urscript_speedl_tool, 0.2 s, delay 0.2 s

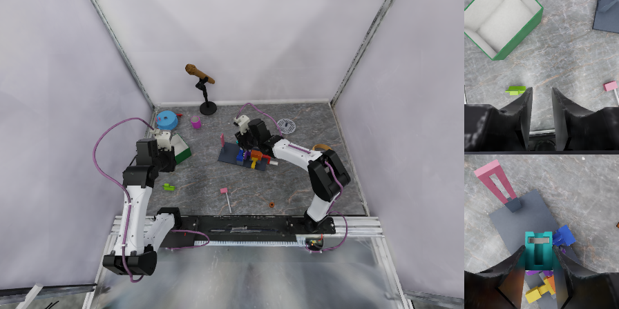R 7 830 547, -57 58 59, 72 0 69, 32. L -288 736 393, 8 71 70, 99 1 -11, 22. Camera 971, -4 87 50, 100 5 0

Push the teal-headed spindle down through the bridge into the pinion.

speedl(in_tool([-0.025, -0.001, 0.031, -0.02, -0.13, 0.03]), a=5) # right
rq_move(255) # right
speedl(in_tool([0.000, 0.000, 0.000, 0.00, 0.00, 0.00]), a=5) # left
rq_move(188) # left
